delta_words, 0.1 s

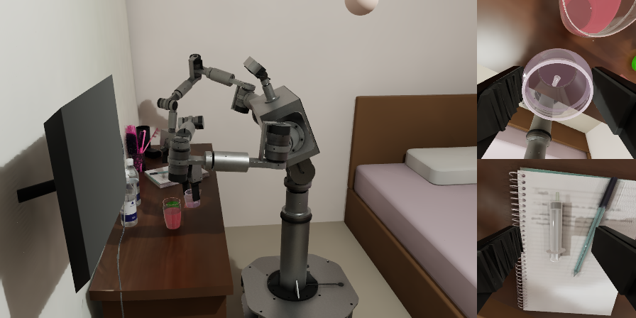R -354 753 2006, -11 99 -9, -63 0 78, 71. L -189 711 1534, 9 100 2, -59 4 81, 64. Base. Camera 848, 0 34 94, 100 0 0

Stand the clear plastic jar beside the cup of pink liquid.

R open 1 L right 11 up 39 near 57 ccw 9 tipleft 1 close 3 B500500500
